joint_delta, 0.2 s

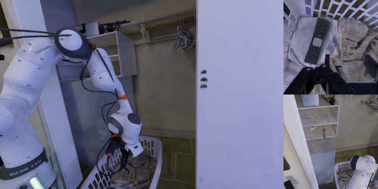R joints -14 34 -5 -139 54 150 -25, 373 -88 319, -5 41 -91, 71 65 26, 62. Camera 81 -621 849, 67 71 -21, 71 -70 -10

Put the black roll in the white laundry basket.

R534333497406483521496505
